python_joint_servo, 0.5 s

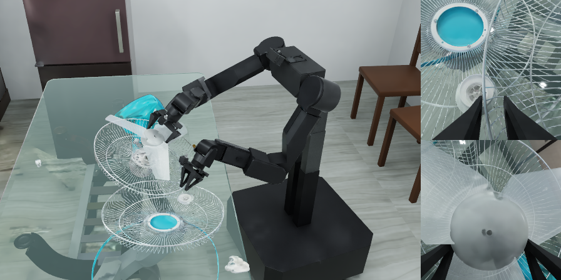R joints -68 2 58 -73 -23 -7 87, 608 36 219, 66 -2 -75, 53 -69 49, 86. L joints 27 2 -15 87 -14 36 -74, 547 187 62, 66 30 -69, 40 -92 -1, 26. Camera 907 1487 1201, -28 -78 -56, -94 34 0
right.servo_j([-1.182, 0.034, 1.013, -1.268, -0.403, -0.126, 1.518])
right.gripper.move(0.086)
left.servo_j([0.465, 0.043, -0.265, 1.527, -0.248, 0.625, -1.294])
left.gripper.move(0.026)

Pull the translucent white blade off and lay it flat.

right.servo_j([-1.296, 0.215, 1.084, -1.420, -0.675, -0.257, 1.559])
right.gripper.move(0.045)
left.servo_j([0.469, 0.032, -0.273, 1.527, -0.232, 0.645, -1.290])
left.gripper.move(0.042)
